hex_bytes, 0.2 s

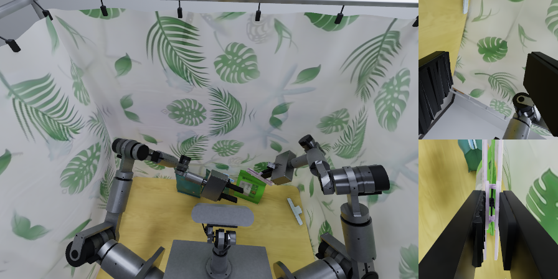R 284 871 512, -46 86 22, 38 -3 92, 11. L 140 902 417, 93 28 -25, 35 -89 30, 58. Camera 1135, 0 76 65, 100 -1 0

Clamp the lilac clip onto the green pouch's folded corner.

7F37F9811800800800ED880080080080080080032B
